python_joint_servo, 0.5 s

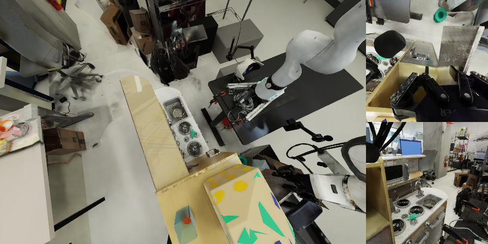R joints 25 13 27 -116 -15 133 46, 403 466 470, 14 4 -99, -24 97 0, 53. Camera 761 194 986, -9 -26 -96, -93 36 -1
arm.servo_j([0.431, 0.223, 0.471, -2.029, -0.261, 2.328, 0.812])
arm.gripper.move(0.053)

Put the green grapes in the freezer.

arm.servo_j([0.299, -0.016, 0.454, -2.303, -0.050, 2.533, 0.509])
arm.gripper.move(0.058)
